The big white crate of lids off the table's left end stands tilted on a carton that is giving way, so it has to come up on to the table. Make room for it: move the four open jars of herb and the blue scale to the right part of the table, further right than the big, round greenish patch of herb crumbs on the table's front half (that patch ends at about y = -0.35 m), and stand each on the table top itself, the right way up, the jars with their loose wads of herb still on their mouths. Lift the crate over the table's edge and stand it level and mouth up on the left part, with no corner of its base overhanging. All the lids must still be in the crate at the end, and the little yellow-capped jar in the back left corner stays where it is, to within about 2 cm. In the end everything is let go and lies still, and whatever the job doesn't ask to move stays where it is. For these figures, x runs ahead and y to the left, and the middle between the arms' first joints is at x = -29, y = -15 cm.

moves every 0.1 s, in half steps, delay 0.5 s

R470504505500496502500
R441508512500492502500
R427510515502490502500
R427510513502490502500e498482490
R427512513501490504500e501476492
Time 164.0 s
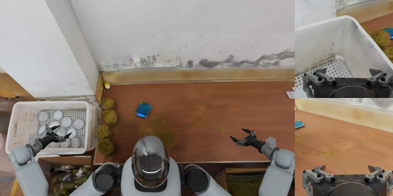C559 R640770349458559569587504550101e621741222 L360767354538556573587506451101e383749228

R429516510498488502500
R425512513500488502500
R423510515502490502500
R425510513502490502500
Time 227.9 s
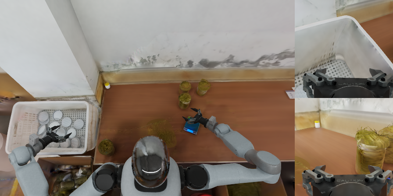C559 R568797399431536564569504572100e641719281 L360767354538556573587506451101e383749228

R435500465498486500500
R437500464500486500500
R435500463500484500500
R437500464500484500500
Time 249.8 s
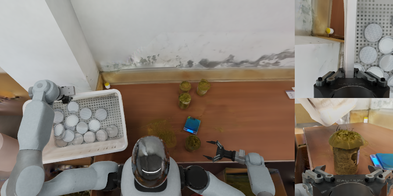C559 R592797329413536535538504592100e631724232 L391711384492588547514548413016e400651259

L568504504
L566504505
L566502507
L566502509
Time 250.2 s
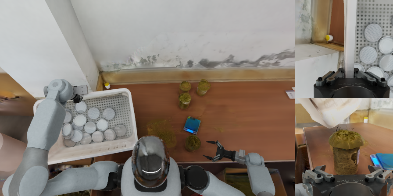C559 R592797329413536535538504592100e631724232 L404712384491588547514548413016e402649260

L566502507
L566502507
L564502507
L563502509e557474510
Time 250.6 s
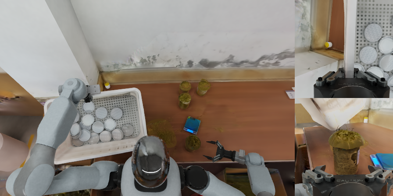C559 R592797329413536535538504592100e631724232 L418712385491588547514548413016e407646262

L565502509e568470508
L560500508
L558502508
L565502509
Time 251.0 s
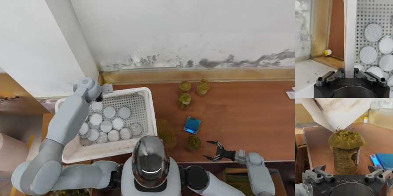C559 R592797329413536535538504592100e631724232 L435712387491588547514548413017e415641266

L563500511e549486514
L559504514500502500490e550488518
L558510516500504500490
L556512517498504498490
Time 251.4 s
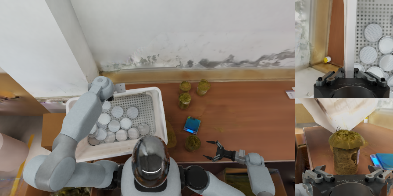C559 R592797329413536535538504592100e631724232 L449713388491588547514547413016e426637269

L545524527495506497490
L533536539491506497490
L519530537493504497490
L504526544491502497490
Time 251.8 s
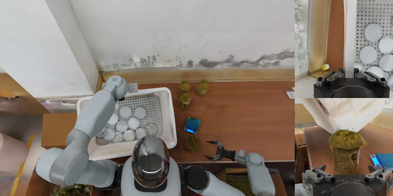C559 R592797329413536535538504592100e631724232 L463716389491588546511547412016e435634274

L495534554487500496490
L491530542487498496490
L492534538485498496490
L494542546483498495490e489530589
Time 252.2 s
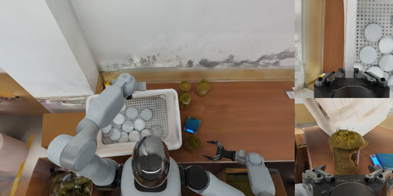C559 R592797329413536535538504592100e631724232 L471722394494591542508542410016e439634284

L492534536487498496490e482526570
L495536531485498496490
L497544541481498495490
L493536530485498496490
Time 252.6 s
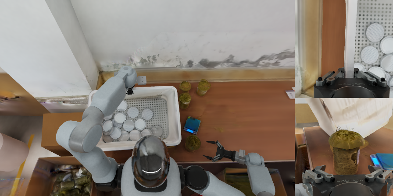C559 R592797329413536535538504592100e631724232 L472728405495594534507534406017e441637299

L491538528485498496490e487538563
L492548536481498497490e487552579
L491544532485496496490
L490542526485496496490
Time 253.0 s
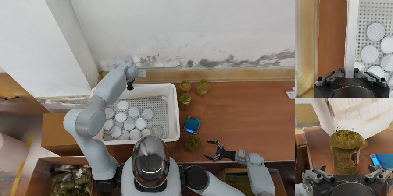C559 R592797329413536535538504592100e631724232 L471734413496596526507526404017e441642312

L490546526483498497490
L488546526485498496490
L490530510489498498490e486536535
L489526506490496500490e485534531
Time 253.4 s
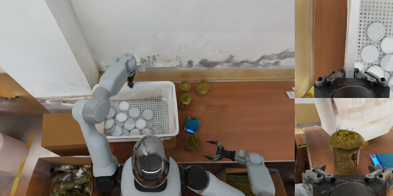C559 R592797329413536535538504592100e631724232 L471741421497598517507517402017e442650326

L489528508490496500490
L487530508489496498490
L489526506491498497490
L488522502492498499490
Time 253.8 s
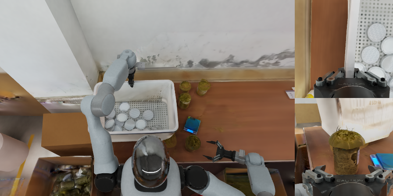C559 R592797329413536535538504592100e631724232 L471748428499600509507509401017e444658336

L488520500492498501490
L487520498494498501490e489522516
L487520498494498499490e486522515
L489520498493496497490
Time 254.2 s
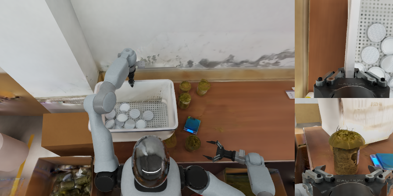C559 R592797329413536535538504592100e631724232 L471752431499600505507505400017e444664342

L488520500492496499490
L487516496494496499490
L487512494
L488510492
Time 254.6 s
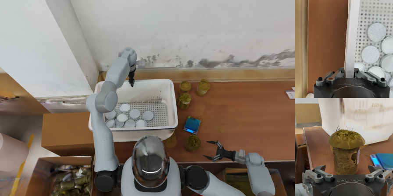C559 R592797329413536535538504592100e631724232 L471754432499600502507502400017e445668345

L488510492
L488510492
L488510492
L488510492
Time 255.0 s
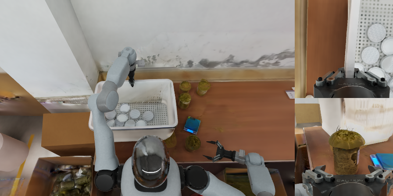C559 R592797329413536535538504592100e631724232 L471755434499600500507500400017e445671347

L488510492
L488510492496498501534
L488510492496498501534
L487508494496498501528
L486506498498498502510
L490504500
L494502499
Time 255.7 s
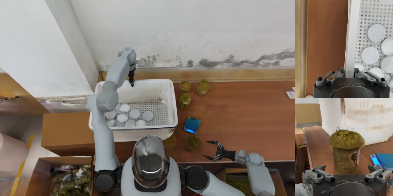C559 R592797329413536535538504592100e631724232 L471755433500600500508500400022e445671347

L496500501
hold
L500474500504500499500
L499452496508500499500
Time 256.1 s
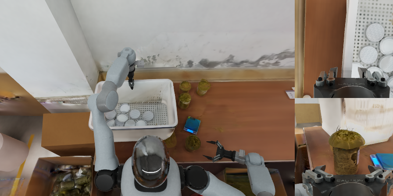C559 R592797329413536535538504592100e631724232 L470757432500600498509498400050e445671347

L499430494514500498500
L500430488514500498500
L497428482518502499500
L495430481522502500500e456444435
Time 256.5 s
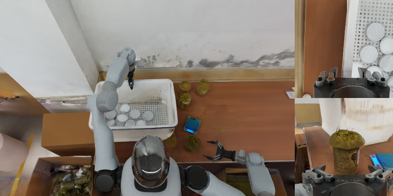C559 R592797329413536535538504592100e631724232 L469756432499600499509499400050e444670346

L493432473523500502500e453446429
L493436469523502502500
L498466478513502502500
L500496488
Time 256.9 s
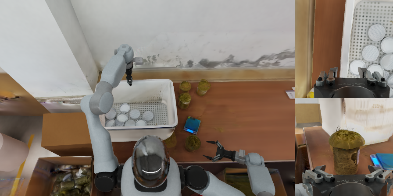C559 R592797329413536535538504592100e631724232 L468740431500599511509511401050e439660336

L503508495
hold
hold
hold
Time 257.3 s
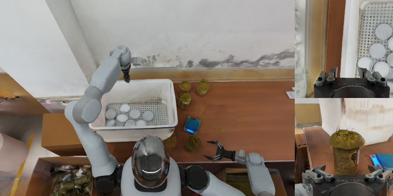C559 R592797329413536535538504592100e631724232 L466726427499596527509527404050e432651325

hold
hold
hold
hold
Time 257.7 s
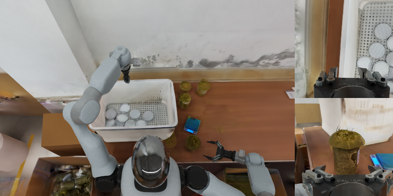C559 R592797329413536535538504592100e631724232 L466727426499597526509526404050e432650324

hold
hold
hold
hold
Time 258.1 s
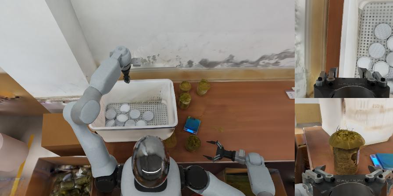C559 R592797329413536535538504592100e631724232 L466727426499597526509526404050e432650324

hold
hold
hold
hold
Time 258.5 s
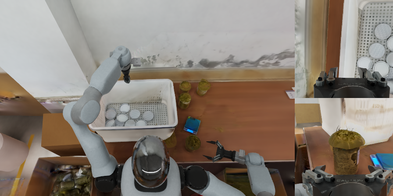C559 R592797329413536535538504592100e631724232 L466727426499597526509526404050e432650324

done
